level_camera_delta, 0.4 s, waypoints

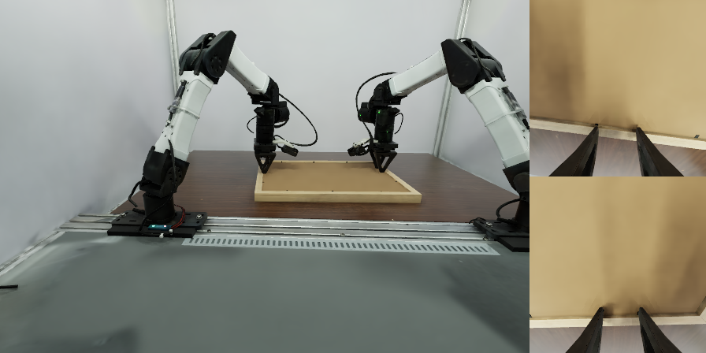R 394 268 921, 3 100 0, 5 0 100, 44. L -3 264 902, -3 100 4, 9 4 -100, 49. Camera 303, 0 31 95, 100 0 0

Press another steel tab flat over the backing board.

R505459492499496502499 L505498500491503498501
